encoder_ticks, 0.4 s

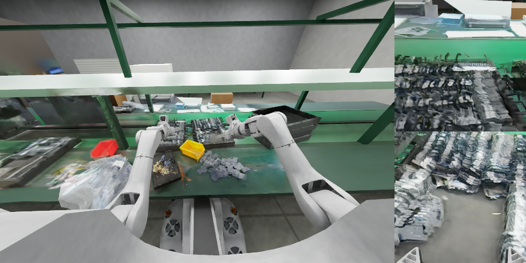R joints -65 -22 -10 -117 31 -79 -4, 414 -156 112, 73 22 -65, 33 -94 5, 77. L joints 68 -1 1 -101 0 54 0, 514 206 121, 90 -3 -44, -3 -100 2, 119. Base. Camera -234 24 570, 84 -1 -54, -3 -100 -2
1304,1803,1939,722,2397,1146,1997,77,2820,2037,2060,897,2046,2660,2044,119,0,0,2048

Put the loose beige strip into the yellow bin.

1428,1613,1793,757,2925,1153,1699,55,2820,2037,2060,897,2046,2660,2044,119,0,0,2048
